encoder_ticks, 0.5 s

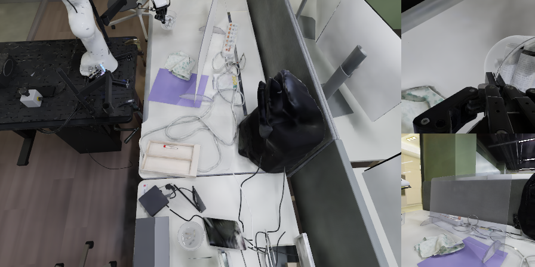R joints 14 1 23 -152 5 159 59, 361 271 157, 5 9 -99, 47 88 11, 5. Camera 507 -1047 1150, 3 45 -89, 100 -7 0
2203,2063,2309,321,2110,3859,2723,5

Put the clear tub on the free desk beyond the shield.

2271,2202,2296,461,1982,3858,2857,0
